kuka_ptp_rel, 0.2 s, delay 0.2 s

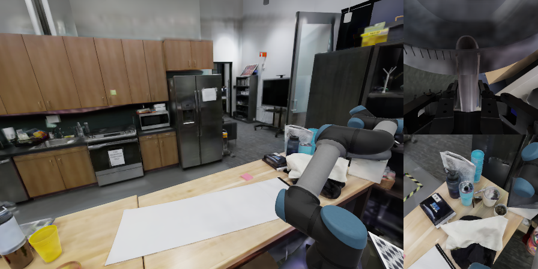R joints -206 -29 29 -106 -133 -106, 804 -430 254, -11 -70 -70, 97 -24 10, 23. Camera -550 202 683, 84 44 -31, 44 -89 -6

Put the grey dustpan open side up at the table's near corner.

PTP_REL {A1 0.01, A2 -4.01, A3 3.57, A4 0.46, A5 0.00, A6 0.01}
GRIP(0.0)
